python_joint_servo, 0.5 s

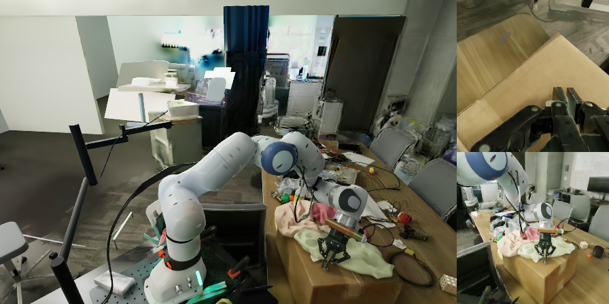R joints -13 53 -13 -85 -11 101 -31, 460 -295 281, -67 -8 -73, -19 98 6, 9. Camera -234 -537 1097, 56 70 -44, 78 -62 0
arm.servo_j([-0.230, 0.927, -0.227, -1.481, -0.188, 1.766, -0.537])
arm.gripper.move(0.009)

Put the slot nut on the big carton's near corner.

arm.servo_j([-0.229, 0.931, -0.225, -1.478, -0.196, 1.766, -0.530])
arm.gripper.move(0.000)
